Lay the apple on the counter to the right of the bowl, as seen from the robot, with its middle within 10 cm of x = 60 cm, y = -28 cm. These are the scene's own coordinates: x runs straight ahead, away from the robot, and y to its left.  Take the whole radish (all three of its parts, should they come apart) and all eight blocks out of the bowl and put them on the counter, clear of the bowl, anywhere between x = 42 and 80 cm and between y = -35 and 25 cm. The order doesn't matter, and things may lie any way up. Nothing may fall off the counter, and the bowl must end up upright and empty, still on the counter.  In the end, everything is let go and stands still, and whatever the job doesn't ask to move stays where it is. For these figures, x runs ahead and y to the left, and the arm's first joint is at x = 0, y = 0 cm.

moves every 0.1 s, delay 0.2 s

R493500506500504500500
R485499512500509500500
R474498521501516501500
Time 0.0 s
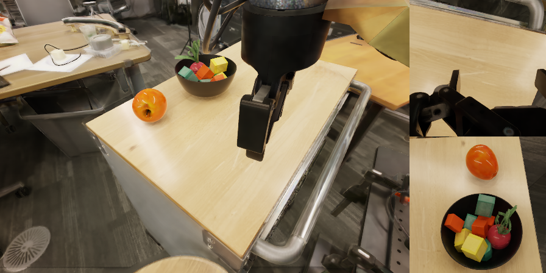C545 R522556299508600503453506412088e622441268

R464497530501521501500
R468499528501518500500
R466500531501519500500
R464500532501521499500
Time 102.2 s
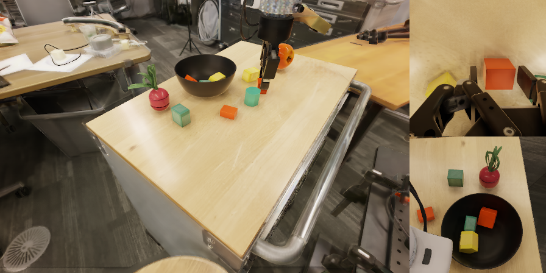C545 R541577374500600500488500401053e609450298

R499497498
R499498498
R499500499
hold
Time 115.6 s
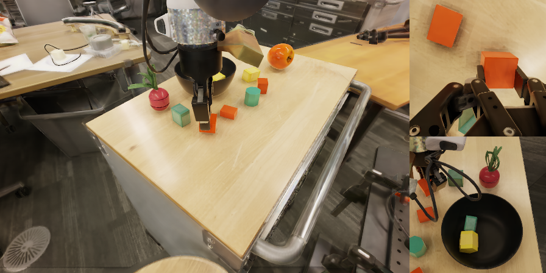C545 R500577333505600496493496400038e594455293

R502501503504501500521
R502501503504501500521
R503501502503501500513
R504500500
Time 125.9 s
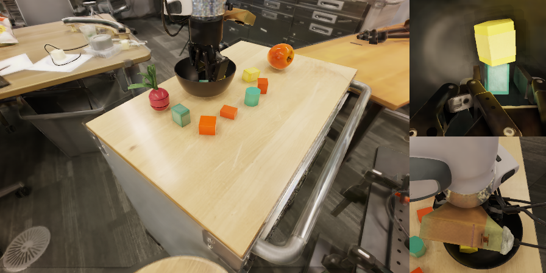C545 R501576371500600500561500420041e592464308

R500498500500500500474
R500499500500500500476
R501499500500500500476
R501499500500500500476
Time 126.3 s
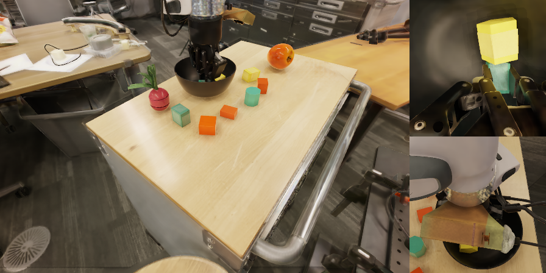C545 R500576371499600501561501421024e592464308

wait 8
R497487498500502499490
R494475496499504499490
R499455488499511497490
R505440480499517495490
R516444472499519495490
R525454466499519495490
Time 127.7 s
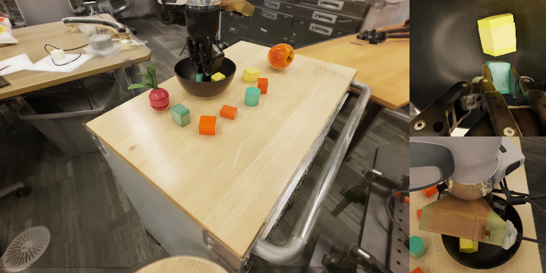C545 R499569371501600502556501417024e592463306

R533467463498518495490
R530483470498513496490
R533493467497513497490
R537499464497514497490
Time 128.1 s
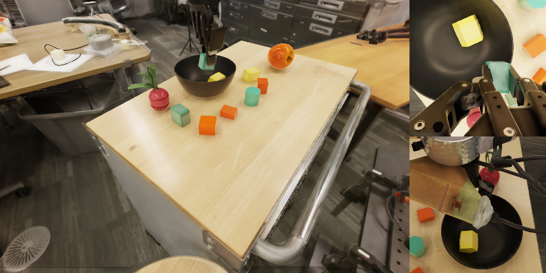C545 R504555365505600503540500408024e597457300

R542501459497516497490
R534500465498512498490
R534503464499512498490
R535508463499513498490
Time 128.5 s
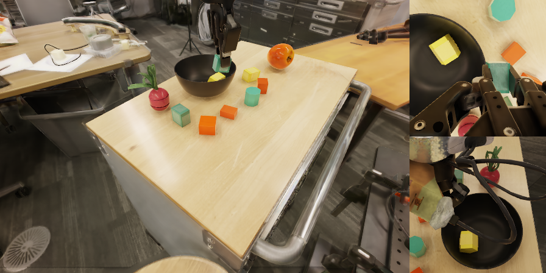C545 R512554358510600501528498404024e601452295

R538514460499515498490
R529512468499512499490
R526519471500513500490
R523526474500514500490
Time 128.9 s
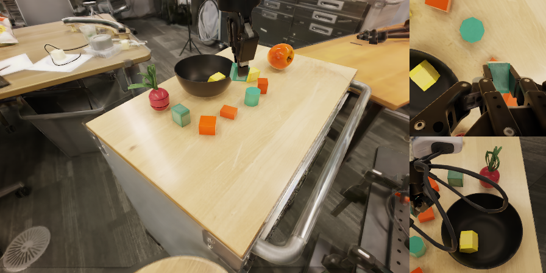C545 R521556350514599500516498401024e606448289

R522533475500515499490
R518528478500512499490
R513526483500510499490
R508523488501509500490
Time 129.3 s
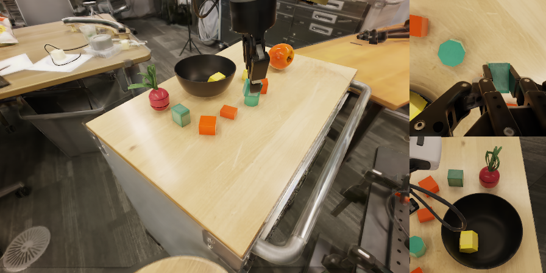C545 R528563344517599499503499400024e609447287

R505522492501508500490
R504521494501507500490
R502520495501505499490
R501515497500503499490
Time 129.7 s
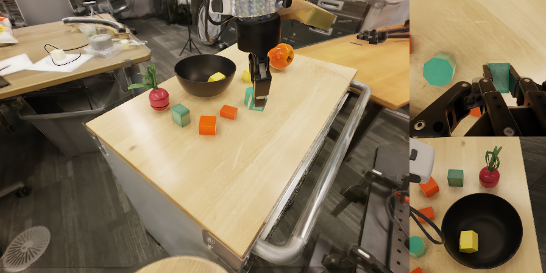C545 R531569341518598498493499400024e608447287

R500513498
R500513499501502500490
R499513499
R500514499
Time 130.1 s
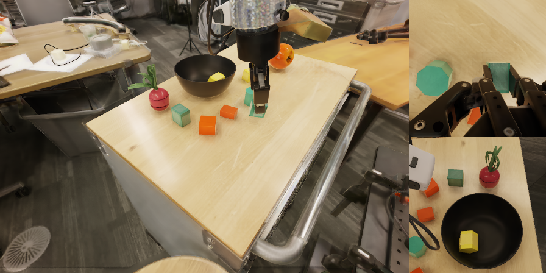C545 R531573340519598497490499401024e607447288

R500514498
R500511498
R500508498
R500506499500501500520
